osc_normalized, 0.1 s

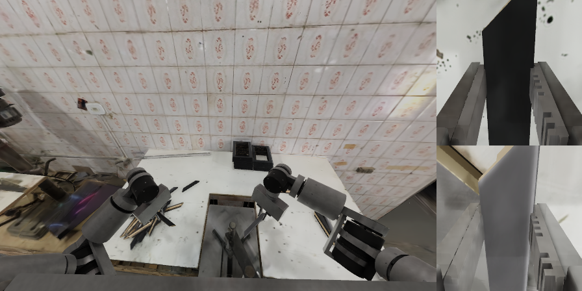R 413 -188 53, -12 13 -98, -76 -65 1, 18. L 390 287 97, 1 0 -100, 85 -52 0, 18. Base. Camera 78 -2 779, 77 3 -64, 2 -100 -2

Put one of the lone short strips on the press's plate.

[0.044, 0.057, -0.049, 0.000, 0.000, 0.000, 1.00, 0.000, 0.000, 0.000, 0.000, 0.000, 0.000, 1.00, 0.000, 0.000, 0.000]
